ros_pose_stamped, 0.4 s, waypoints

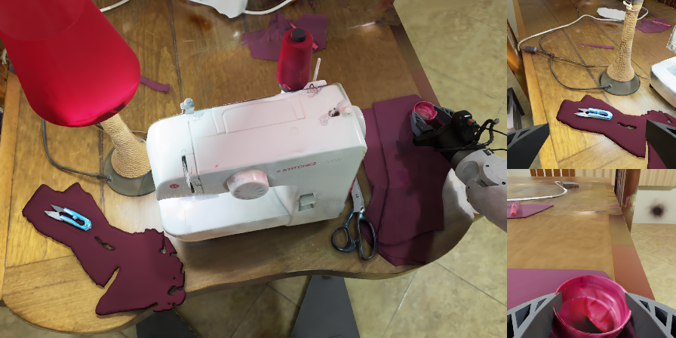R 534 -487 19, 94 7 -33, 8 -100 0, 51. L 259 412 274, 75 -33 -57, -39 -92 1, 90. Camera 106 3 796, 42 -8 -91, -18 -98 0
right_pose: {position: {x: 0.5341, y: -0.4866, z: 0.0191}, orientation: {x: -0.815, y: -0.032, z: -0.579, w: 0.023}}
right_gripper: {position: 0.0506}
left_pose: {position: {x: 0.2589, y: 0.4123, z: 0.2735}, orientation: {x: 0.868, y: -0.175, z: 0.454, w: 0.097}}
left_gripper: {position: 0.0898}

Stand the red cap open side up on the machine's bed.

right_pose: {position: {x: 0.4983, y: -0.4598, z: 0.0591}, orientation: {x: -0.815, y: -0.038, z: -0.578, w: 0.022}}
right_gripper: {position: 0.0364}
